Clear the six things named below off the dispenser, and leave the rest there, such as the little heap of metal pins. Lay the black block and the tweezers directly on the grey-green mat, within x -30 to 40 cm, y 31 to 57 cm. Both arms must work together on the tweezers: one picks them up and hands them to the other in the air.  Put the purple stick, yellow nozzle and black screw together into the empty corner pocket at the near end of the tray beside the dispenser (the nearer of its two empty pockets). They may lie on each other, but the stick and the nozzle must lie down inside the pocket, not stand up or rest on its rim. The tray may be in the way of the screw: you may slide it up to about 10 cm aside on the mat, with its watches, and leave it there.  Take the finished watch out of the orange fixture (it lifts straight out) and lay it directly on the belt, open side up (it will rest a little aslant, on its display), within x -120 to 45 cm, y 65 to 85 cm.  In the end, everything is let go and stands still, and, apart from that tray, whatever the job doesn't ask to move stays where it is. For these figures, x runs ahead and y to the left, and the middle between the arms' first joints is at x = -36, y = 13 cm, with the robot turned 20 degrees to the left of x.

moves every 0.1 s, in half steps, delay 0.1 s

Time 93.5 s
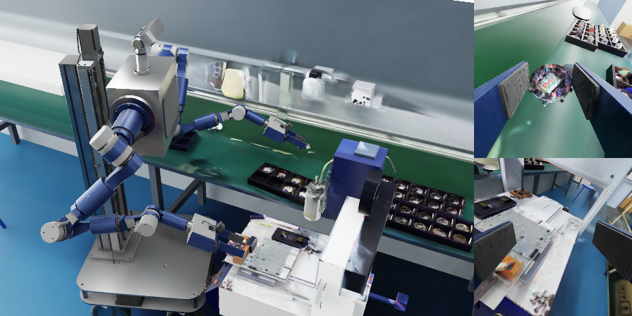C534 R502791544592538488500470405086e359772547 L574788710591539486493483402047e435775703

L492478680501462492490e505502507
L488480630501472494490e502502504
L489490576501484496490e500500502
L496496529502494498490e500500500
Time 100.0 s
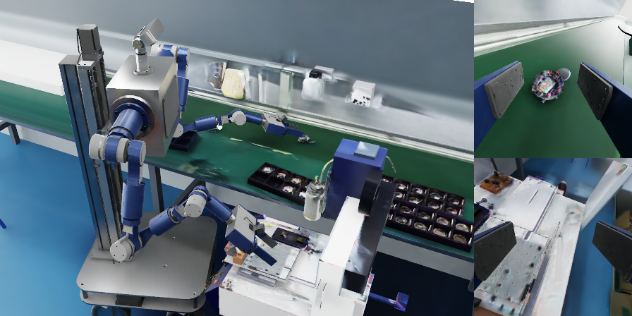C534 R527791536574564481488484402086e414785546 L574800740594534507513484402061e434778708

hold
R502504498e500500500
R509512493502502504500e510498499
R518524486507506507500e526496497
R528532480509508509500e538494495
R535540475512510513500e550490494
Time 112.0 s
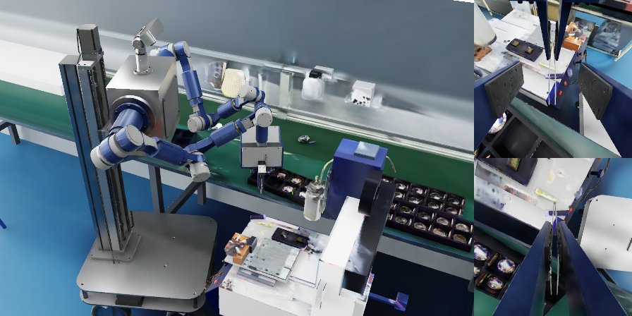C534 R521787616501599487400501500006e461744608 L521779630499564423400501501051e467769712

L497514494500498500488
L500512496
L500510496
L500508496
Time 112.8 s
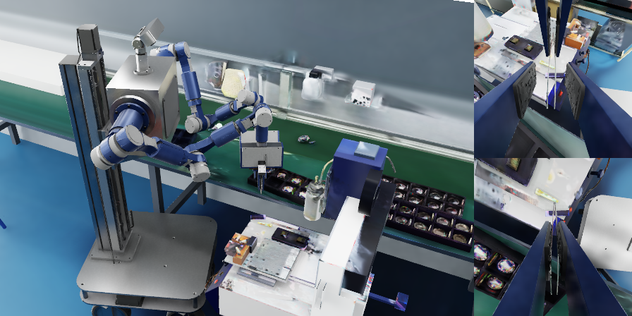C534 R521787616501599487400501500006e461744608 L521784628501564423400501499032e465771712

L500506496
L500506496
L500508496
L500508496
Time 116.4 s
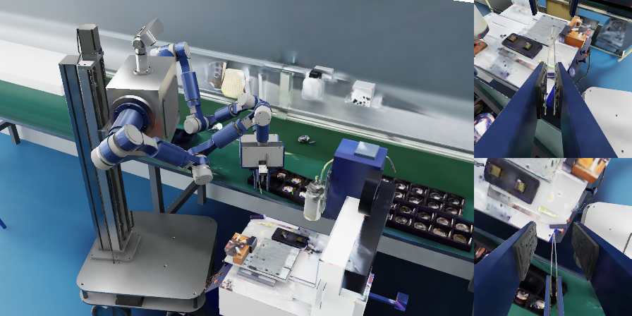C534 R521780607501599487400501500038e464744603 L521787627501564423400501499008e464772713

hold
L501504510e497504504
L500516536499500504492e492510513
L497534571499500510492e487518526
L493544604499500512492e482524536
L488546630498500512492e478528547
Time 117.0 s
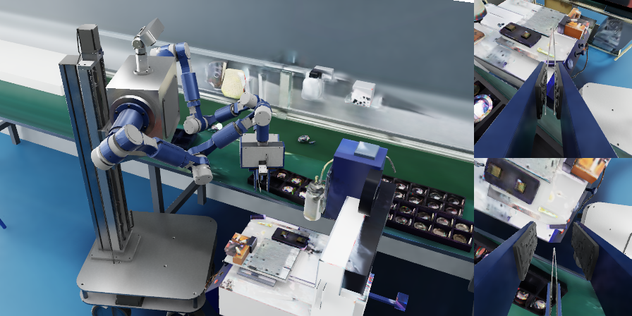C534 R521780607501599487400501500038e464744603 L520793640497564423400495500008e461775718

L478546650497500510492e472528554
L470540663497500508492e469528558
L459534670497502504492e465526561
L450524669498502498492e463522559
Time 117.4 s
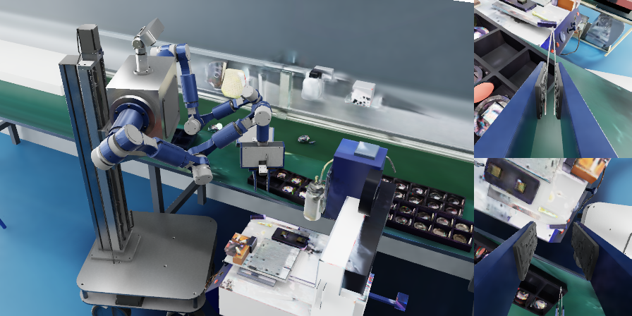C534 R521780607501599487400501500038e464744603 L514801674493561421401490501008e455781729

L443516660499502494492e463520557
L439510645503504490492e464516553
L441504626505504489492e467512546
L446500603505504489492e473508540
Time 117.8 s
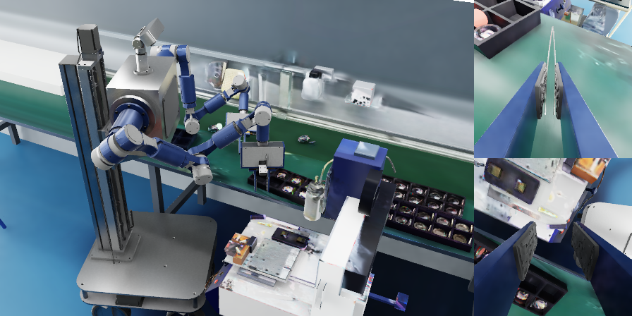C534 R521780607501599487400501500038e464744603 L503803702495562422400495503008e448784739

L459498574505504491492e479504529
L475500541e488502516
L490500515e495500507
L499500504
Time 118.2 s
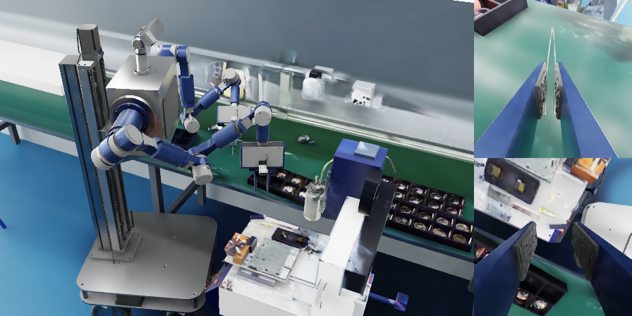C534 R521780607501599487400501500038e464744603 L496803715496564423400500505008e445785744

hold
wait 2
L499508494
L499516490
L499522490
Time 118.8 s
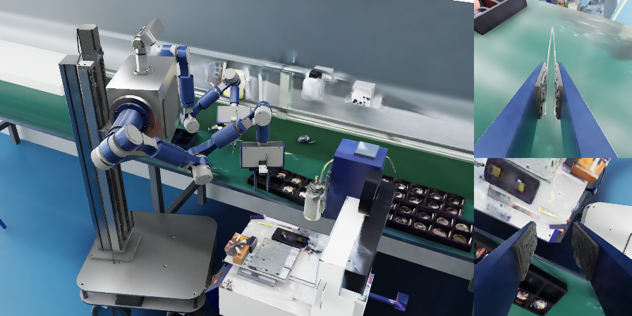C534 R521780607501599487400501500038e464744603 L496804715496564424400501505009e443785744

L499526490
L499522492
L500518496
L500518500
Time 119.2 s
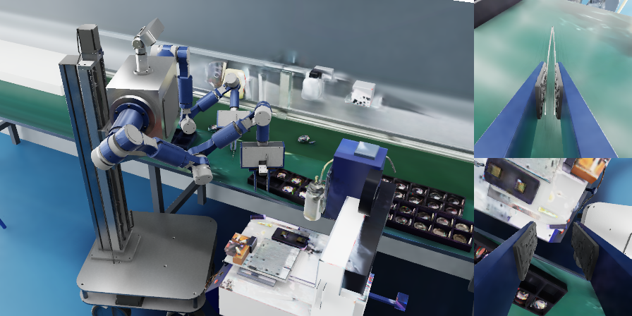C534 R521780607501599487400501500038e464744603 L496809713496564424400501505009e441786743

L498512500
L498506500
L500504500500500500514
L500502500500500500514
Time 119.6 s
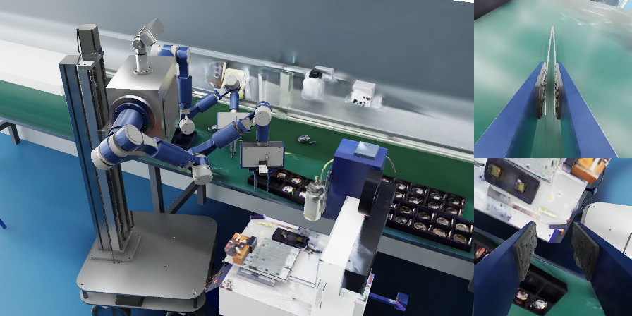C534 R521780607501599487400501500038e464744603 L496811713496564424400500505015e440786743

L500500500500500500507
hold
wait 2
L502488502
L502476502
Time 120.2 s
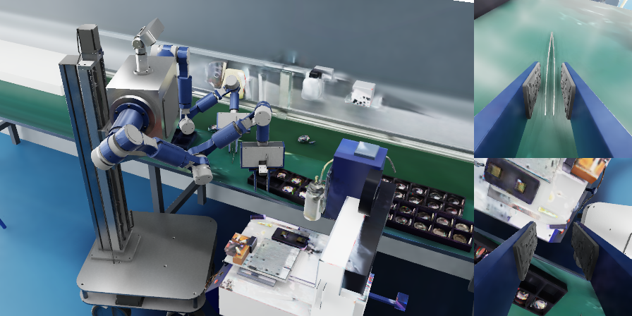C534 R521780607501599487400501500038e464744603 L496810713496564424400500505022e441786744

L503474506
L505474509
L505474511
L505474511
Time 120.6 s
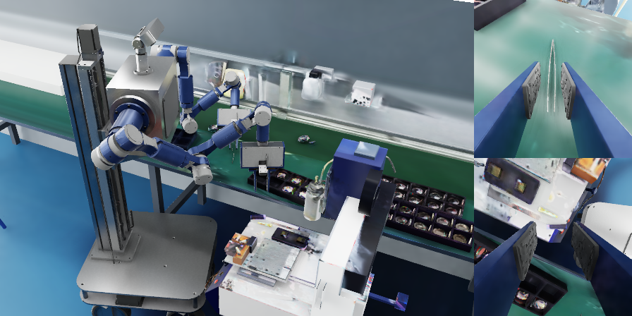C534 R521780607501599487400501500038e464744603 L497805715496564424400500505022e444785744

L505482507
L505484509
L506480513
L508476515
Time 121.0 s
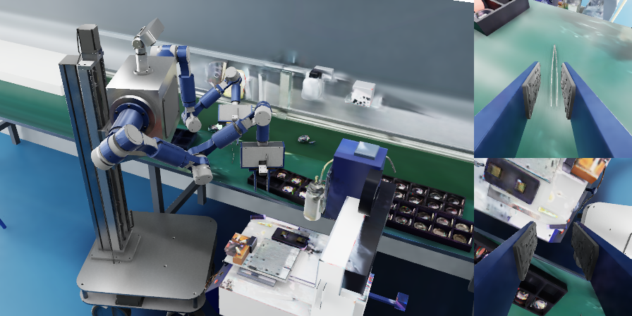C534 R521780607501599487400501500038e464744603 L498801717496564424400500505022e447784745

L508476515
L505482511
L505484511500500498528e507498525
L506480513500500500528e508496531
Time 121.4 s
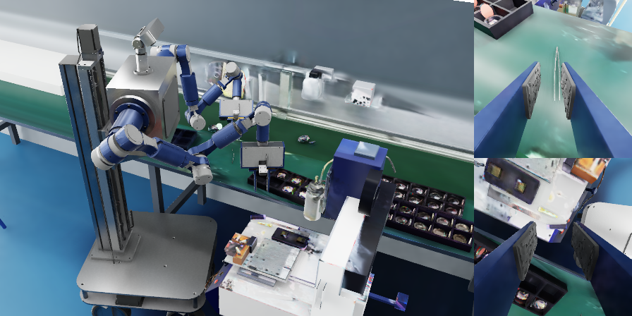C534 R521780607501599487400501500038e464744603 L499796720497564423400501505041e451783748

L503486510500500500508
L502496502
hold
hold
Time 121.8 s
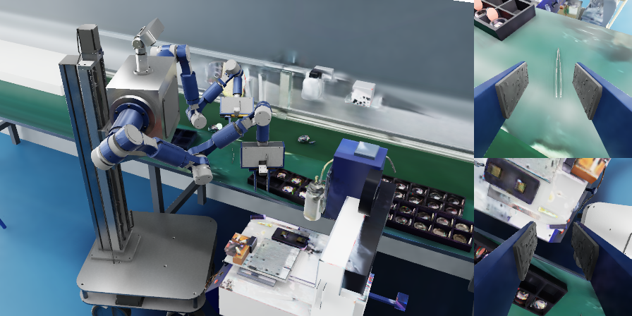C534 R521780607501599487400501500038e465745602 L500795721497564423400500505050e451783751

R509506495498494498500e501506492
R534518478495476491500e506522469
R559536458490454483500e508542437
R572552447486436482500e507554408
R569564441480424484500e502556389
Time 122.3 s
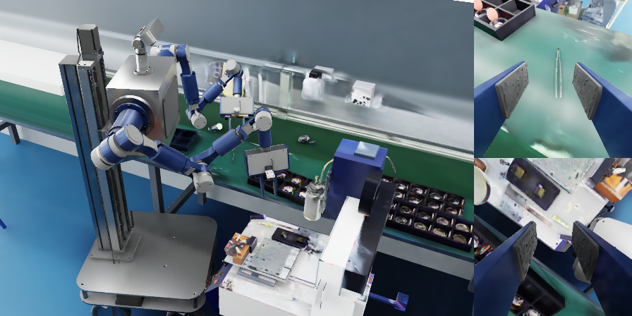C534 R532787600515597483406509467038e465751591 L500795721497564423400500505050e451783751

R553574443478418489500e495554380
R530580448479420497500e487546379
R508578455480428500500e484534389
R496566466484444504500e483522411
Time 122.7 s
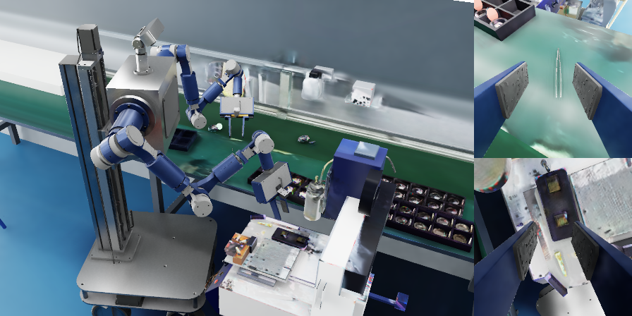C534 R540802590530594483441504419038e464760569 L500795721497564423400500505050e451783751

R491544479493468505500e489510447
R497518490498488502500e495504478
R500504496
hold
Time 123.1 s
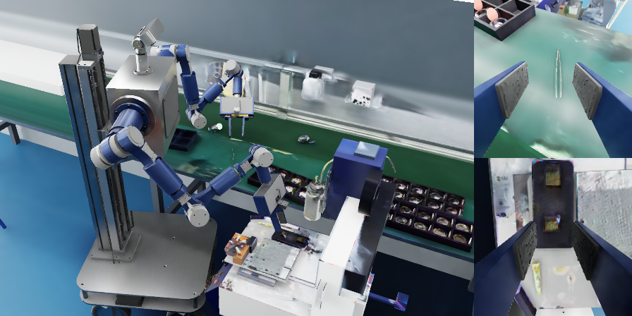C534 R539808587530594484453500412038e462762560 L500795721497564423400500505050e451783751

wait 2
R502504502
R504508503
R506516501
R508522501
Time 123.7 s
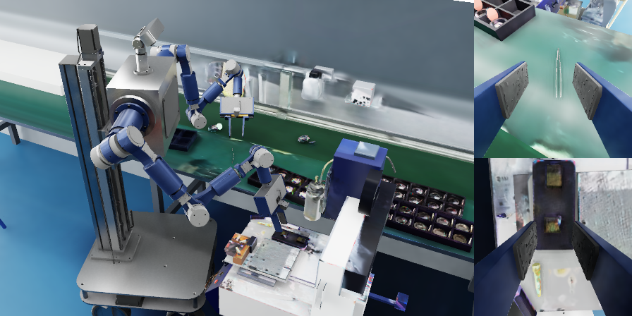C534 R540809587531594484453500412038e462762560 L500795721497564423400500505050e451783751

R510524499
R510524497
R507520495
R505518495
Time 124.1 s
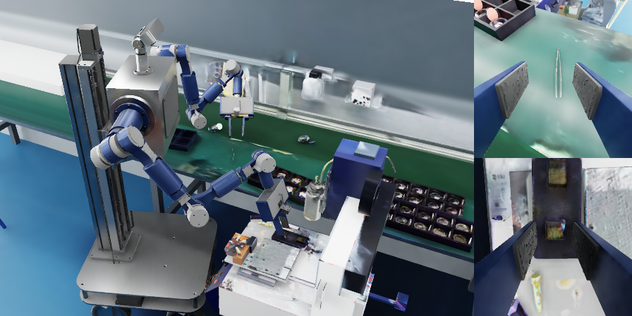C534 R542814587531594484453500411038e462763560 L500795721497564423400500505050e451783751

R506512497
R504508500
R502502500500500500462
R500500500500500498462
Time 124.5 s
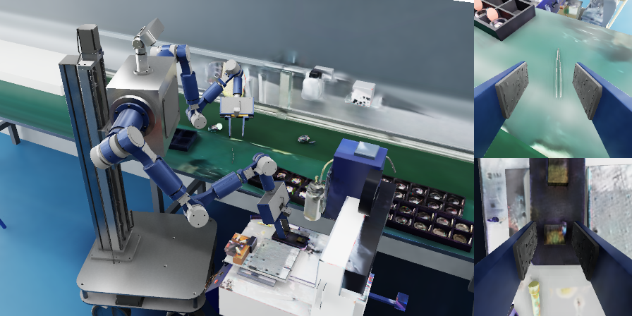C534 R542816586531594483453500412024e462763560 L500795721497564423400500505050e451783751

R498500500500500500477
R500502500500500500477
R500500500500500500477
R498494498
R498490500
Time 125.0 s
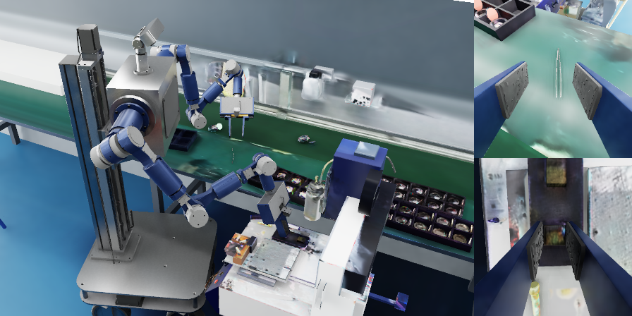C534 R542816586531594484454500411024e462763561 L500795721497564423400500505050e451783751

R494482503
R491476505
R491474507
R489476507
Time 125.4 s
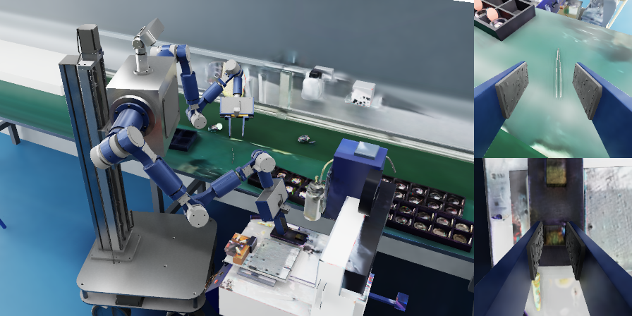C534 R541813587531594484454500411024e462763560 L500795721497564423400500505050e451783751

R489476505
R489476507
R489476507
R489476507
